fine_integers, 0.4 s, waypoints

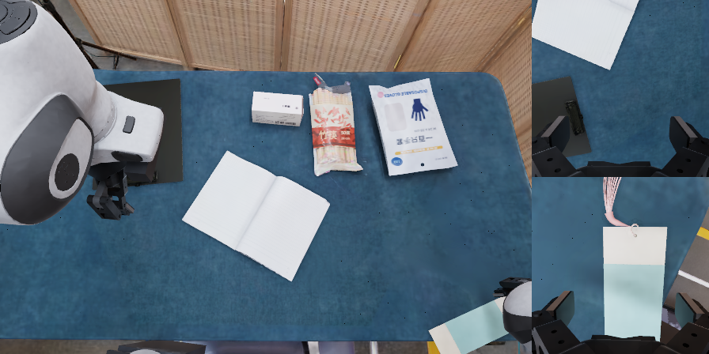R 229 -483 63, 4 2 -100, -88 -48 -4, 85. L 333 251 309, -1 0 -100, -100 -3 1, 85. Camera 152 21 841, 38 4 -93, 12 -99 1
22872,-48258,6289,-26716,15846,-439,8499,33311,25118,30857,22441,-21848,-83,8493

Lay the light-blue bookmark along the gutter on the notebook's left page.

22181,-48369,1056,-26993,16015,-79,8500,33311,25118,30856,22441,-21848,-83,8492
